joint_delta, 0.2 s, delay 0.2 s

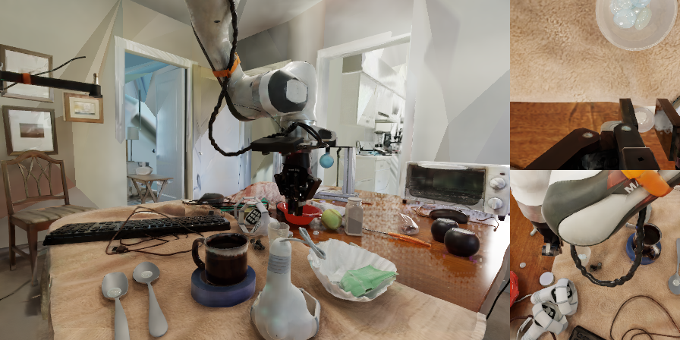R joints -6 29 4 -106 -4 136 3, 644 -26 91, 0 -1 -100, 4 100 -1, 16. Camera 159 -415 242, 66 74 -9, 75 -66 2

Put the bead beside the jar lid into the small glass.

R486406508382513525472484
